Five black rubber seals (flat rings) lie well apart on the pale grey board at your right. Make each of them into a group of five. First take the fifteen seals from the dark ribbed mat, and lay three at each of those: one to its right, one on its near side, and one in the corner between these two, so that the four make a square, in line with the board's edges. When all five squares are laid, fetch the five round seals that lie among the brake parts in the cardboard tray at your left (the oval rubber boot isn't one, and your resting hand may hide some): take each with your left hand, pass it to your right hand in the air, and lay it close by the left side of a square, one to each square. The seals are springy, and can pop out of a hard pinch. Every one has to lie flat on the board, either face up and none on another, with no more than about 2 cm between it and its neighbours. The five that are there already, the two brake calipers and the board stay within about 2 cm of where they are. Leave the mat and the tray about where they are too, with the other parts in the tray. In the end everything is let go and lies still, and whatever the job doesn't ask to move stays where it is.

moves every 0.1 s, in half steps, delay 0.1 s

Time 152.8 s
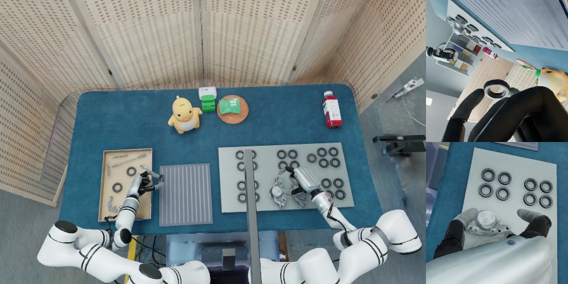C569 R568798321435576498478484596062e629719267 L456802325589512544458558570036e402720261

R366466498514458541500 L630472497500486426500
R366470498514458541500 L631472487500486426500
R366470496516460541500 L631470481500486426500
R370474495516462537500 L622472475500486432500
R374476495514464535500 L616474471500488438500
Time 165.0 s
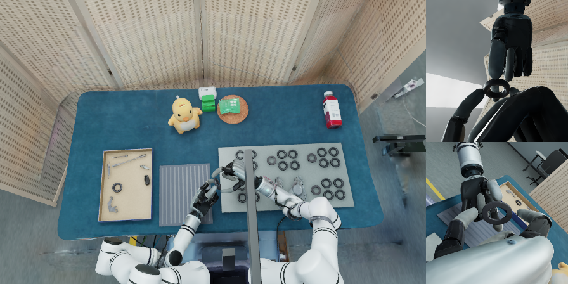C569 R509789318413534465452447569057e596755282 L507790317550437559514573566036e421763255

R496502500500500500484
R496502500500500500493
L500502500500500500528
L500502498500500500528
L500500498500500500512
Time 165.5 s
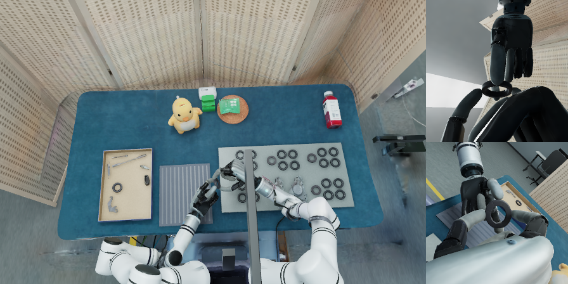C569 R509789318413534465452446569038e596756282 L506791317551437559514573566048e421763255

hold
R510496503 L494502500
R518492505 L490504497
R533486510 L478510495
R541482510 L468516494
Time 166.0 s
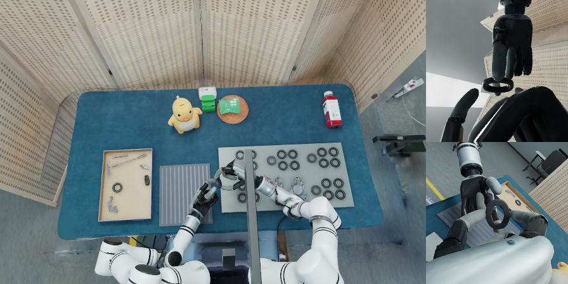C569 R511788319413534465452446569037e597755282 L505791316550437559515573566053e421762254

R528488508 L480512495
R510496501 L494504498
hold
hold
hold
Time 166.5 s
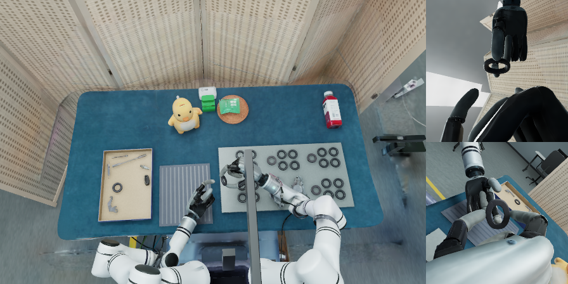C569 R515786320413534466452446569037e601750283 L502793315550437559514573566053e417758254

R509506513501504488500 L478506501499504510500
R519510525501508478500 L458510500501506518500
R523526549502514460500 L420518503500510540500
R523542561503520444500 L398522504499516558500
R520554571502524434500 L369526513500516570500
R518564575502526428500 L365526512500520576500
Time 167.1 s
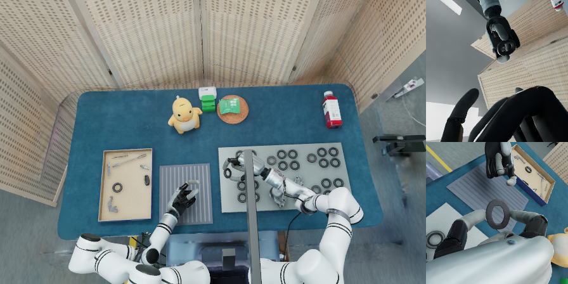C569 R520796333430569481444465575037e607737288 L482798316577463552491574566053e407740258

R512574575500528428500 L361526514500520578500
R508576569500528436500 L363526514500520578500
R498546534494516466500 L419516509498510544500
R492558528494516470500 L419514509500510544500
R503590548503520450500 L393528508498518566500
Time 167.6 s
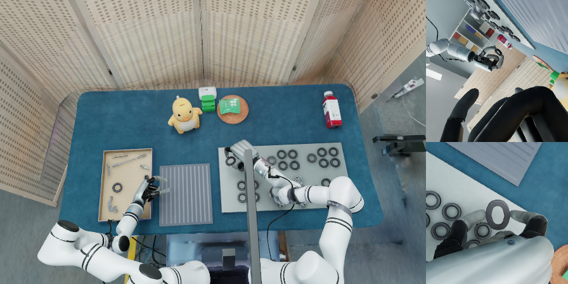C569 R524813350473596494449491585037e600729294 L455804318592514537463561570053e403713264

R494590534498516466500 L361530518500518578500
R491576518499508482500 L365532514500518578500
R500558506501504490500 L367536514500518576500
R496540498 L369538517500518576500
R500522500500500500526 L379546515502518572500
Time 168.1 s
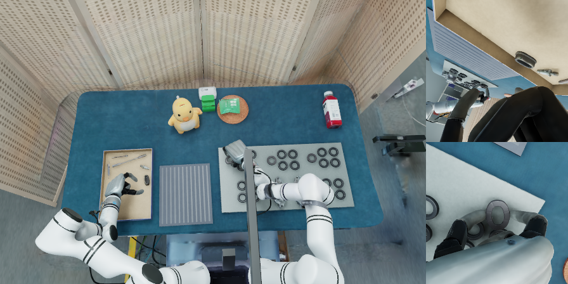C569 R524830355490599496455500589037e585734298 L423813321569569522445529578053e407706270

R502512498498500500526 L389552514502516566500e513558525
R500506498500500500513 L413554509499512552500
R498502498500500500505 L435552508500510540500
R498502498 L464544504501506524500
L484536501501502510500
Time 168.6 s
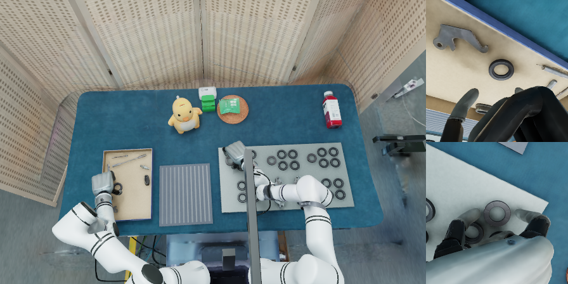C569 R524832354490599496455500589055e584736298 L398826324528595516448501586053e411719276

L494520502
L498506502
hold
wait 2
R500488500 L500512502
R500476500 L502524502
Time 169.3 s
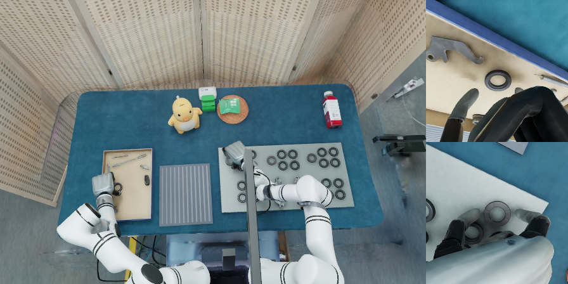C569 R523832354491599495455500589055e584735298 L397829324526595516449499586053e411724276

R502462504 L502524498
R502454506 L502518498
R502456506 L502510500500500498489
R500460506 L504508498500500498489
R500470502 L502506500500500500488
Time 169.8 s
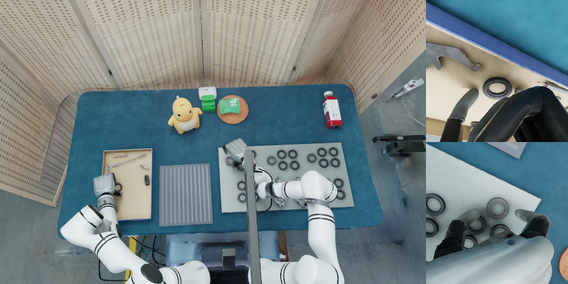C569 R524823354491599495455500589055e586728300 L397833324526595516449500586049e412727276

R500476504 L502504500500500500491
R502488502 L502502500500500500493
R500494504
L500494500
L500486500
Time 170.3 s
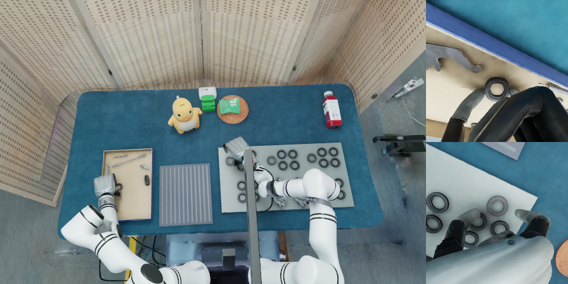C569 R524820354491599495455500589055e586725300 L398834324526595516449500586036e412727276

L500442502
L500406502
L496430506
L496478502
hold
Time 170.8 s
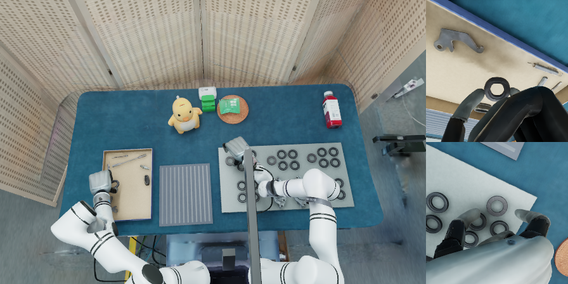C569 R524820355490599495455500589055e586725300 L397821324526595516449499586036e411715276

hold
hold
R500490498500498502510 L516486499498498492500
R500480494500498504510 L530470498499496482500
R501466486499496514506 L566458498500492462500
R499458478499492522500 L595456493497488448500
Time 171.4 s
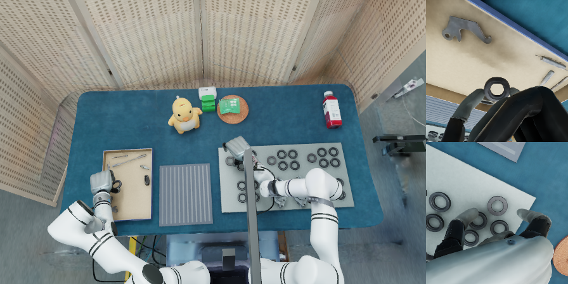C569 R523816353485599495453498588061e592724298 L405816323540590517446508584036e410709275

R502452468498488532500 L619456491496488438500
R498450458496486540500 L629456491498486432500
R503454454498484542500 L631462487496486430500
R501454452500482544500 L633466488496486430500
R503462450500480544500 L633468490498486430500
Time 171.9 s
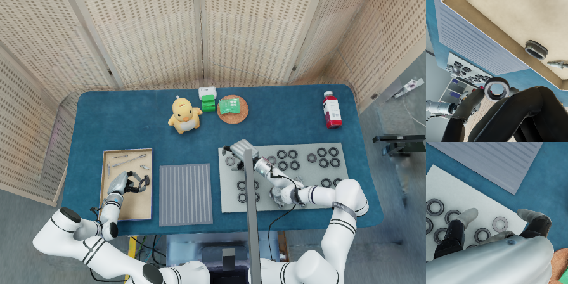C569 R521801343450586487447482583061e609729289 L437806321583551524451544575036e407702268

R499464448502480542500 L635470488498486430500
R495466446502480542500 L639472486496488430500
R489466445499480546500 L641472488496488428500
R487470449500482542500 L641472488498486428500e487610479
R485472449500484540500 L641472490498486428500e499630476
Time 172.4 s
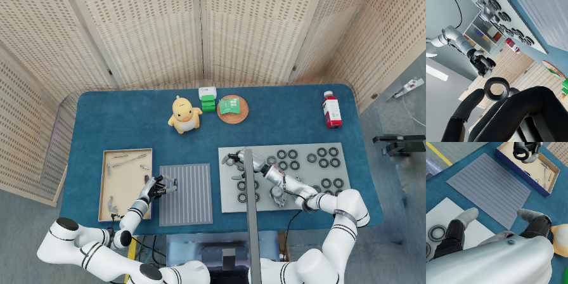C569 R519792330423559475446461574061e610740283 L472798318593492536479570569036e404719263

R485478455500486536500 L635472494498484430500
R484484459498488532500 L629472493498486434500
R482488467499490524500 L609476494499488446500
R482494471499492518500 L588480497500490458500
R483498479499494512500 L558484501500492472500
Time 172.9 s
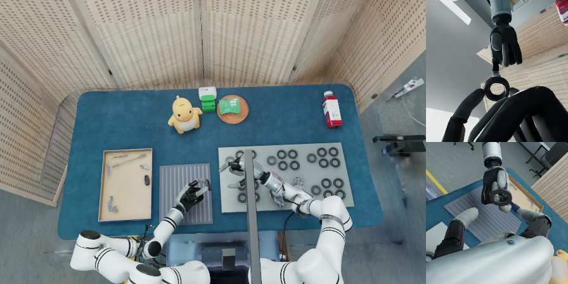C569 R516787322413537467451448570061e603751281 L501792317571448547510574566036e409747259

R485502485500496506500 L540488502499496484500
R492502492 L516494505500498494500
R496500494 L504498502
R498500496
hold
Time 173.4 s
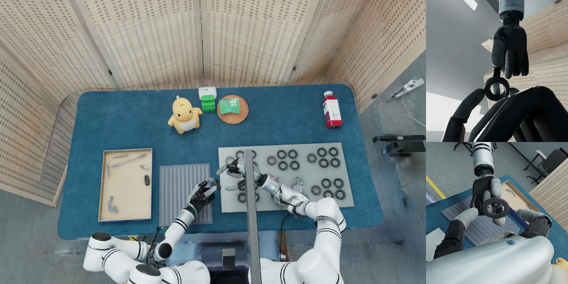C569 R514787320413535465451447569062e600754280 L506791317567444548514573566036e414754258

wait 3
R488506491
R479512487
R475514489
R478512493
R488508497500502500478
R494504500500502500478
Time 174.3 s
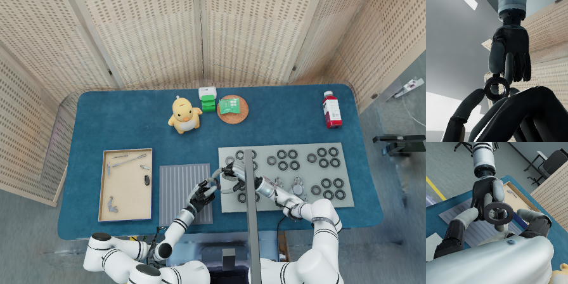C569 R509790318413535465451447569056e597756280 L506791317567444548514573566036e414754258

R498502502500500500485
R498502502500500500494
L500500500500500500528
R498502500 L500500498500500500528
R500502500 L500500498500500500512
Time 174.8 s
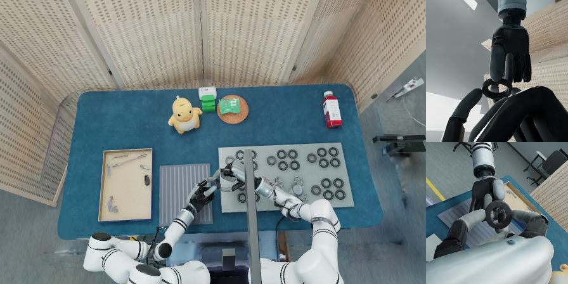C569 R509790318413534465451447569037e597757280 L506791317567443548514573567052e414754258

hold
R510496505 L496504498
R520492507 L492504496
R531484510 L480510493
R539480512 L470516492
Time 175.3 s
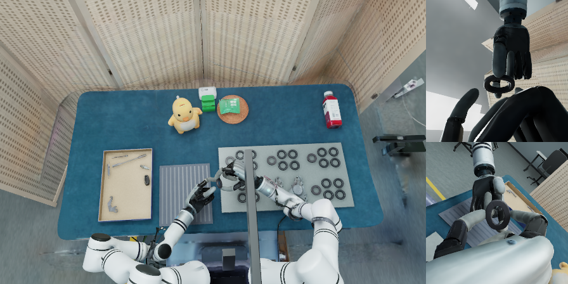C569 R512788319413534465451447569037e598756280 L505791316566443548515573567053e413754257

R528488510 L480514495
R510496505 L494506498
hold
hold
R510504501501504490500 L478506501503504510500
R518508503501508480500 L456512502505508520500
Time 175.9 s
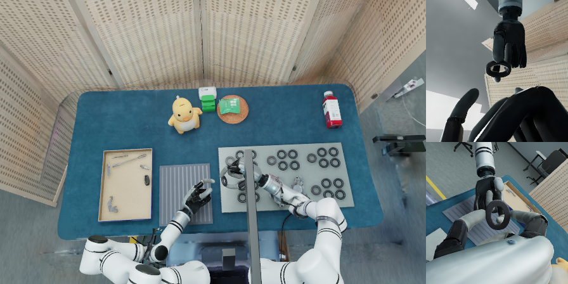C569 R515787320413537466450448569037e604750280 L501793315569445547513573567053e410749257

R526524503500518462500 L421514512514514543500
R524540501501524446500 L401514516519520559500
R522552495498528436500 L384512525522522571500
R520556499498530438500 L384510525524524575500
R511534491492518463500 L429504518513512545500
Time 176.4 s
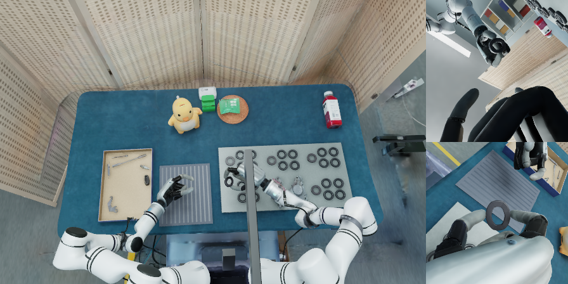C569 R521797321434573485446467577037e617738278 L480796319593477528492564577053e403730260

R504530494492518471500 L433506516514512543500
R506534496498514468500 L459506508508510531500
R501554484492522458500 L433502520514512541500
R505584490497526444500 L431506516513516549500
R503608484495530440500e382570559 L423502524515514549500
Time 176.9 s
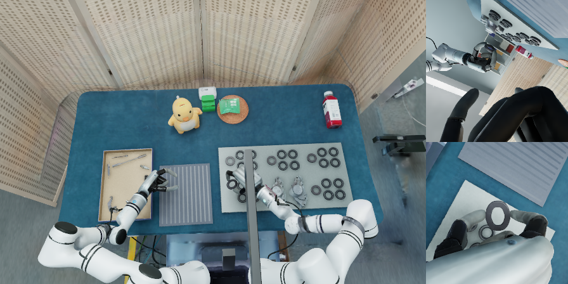C569 R524812321471595496453489587037e614742277 L461798323597517515479546586053e402714262

R499598482494522460500 L451504513510510533500
R497580490497512480500 L465502508507506522500
R502558498501506490500 L484500505503502510500
R498538498 L496500504
R498520500500500500526 L500500500
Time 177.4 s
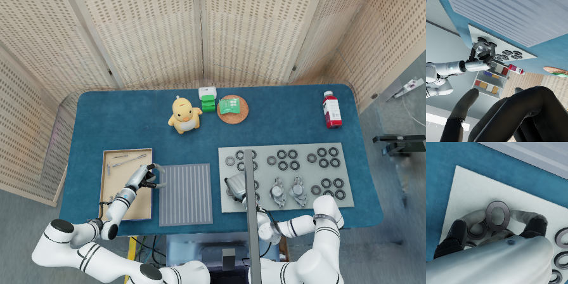C569 R524830319490599496461500592037e598753282 L454798325594533511476537590053e402707263

R500512498500498500526
R500504500500500500512
hold
hold
hold
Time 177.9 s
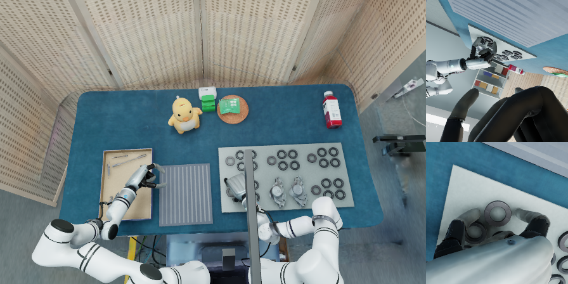C569 R524832319490599496461500592054e598754282 L454798325594533511476537590053e402707263

hold
R498488500
R498478500
R510462509500494500500
R523454515500490500500
R548448533502482500500
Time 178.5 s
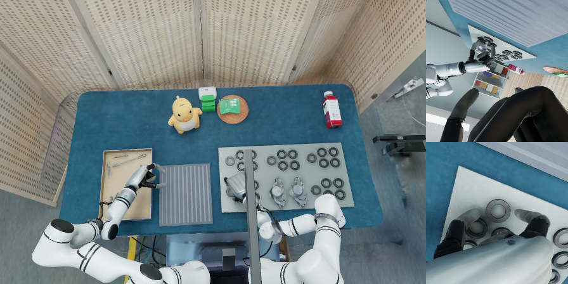C569 R526825320491599495458500591054e603747283 L454798325594533511476537590053e402707263

R566446542500474500500
R595444557502478496500
R605444564502484496500
R607452564502500496500
R605456562502512496500
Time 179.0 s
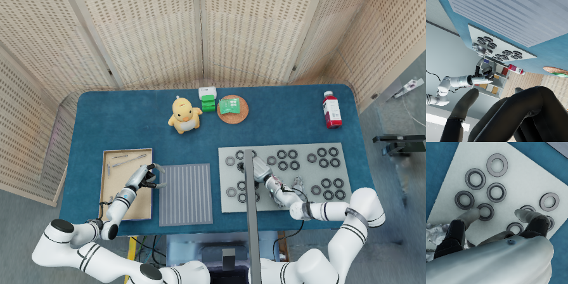C569 R544813332490599494446500584054e618725282 L454798325594533511476537590053e402707263

R585466551500518498500
R572472544500522498500
R545482527500518500500
R531488518500514500500
R514496507500508500500e496486506
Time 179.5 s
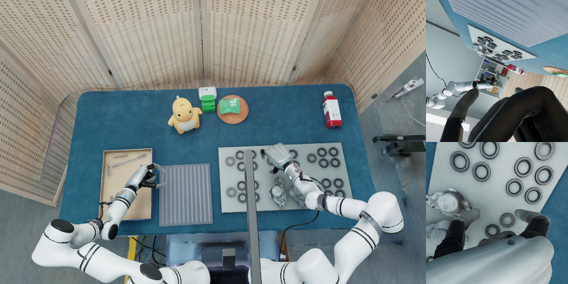C569 R562805343490599496460500592054e623714278 L454798325594533511476537590053e402707263

R506498502e496490508
hold
hold
hold
hold
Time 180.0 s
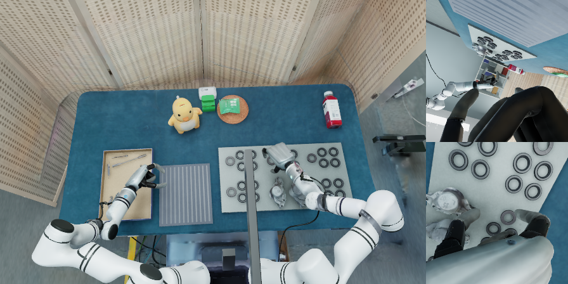C569 R563805343490599496461500592054e623713279 L454798325594533511476537590053e402707263

hold
hold
hold
hold
hold
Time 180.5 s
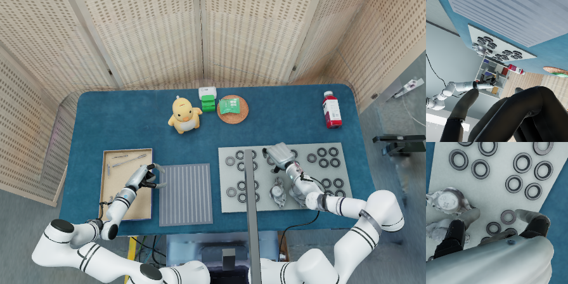C569 R563805343490599496461500592054e623713279 L454798325594533511476537590053e402707263

hold
hold
hold
hold
hold
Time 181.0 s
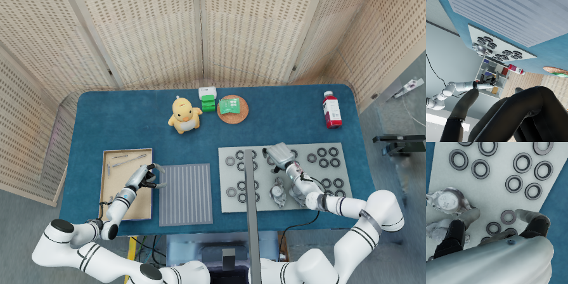C569 R563805343490599496461500592054e623713279 L454798325594533511476537590054e402707263

done
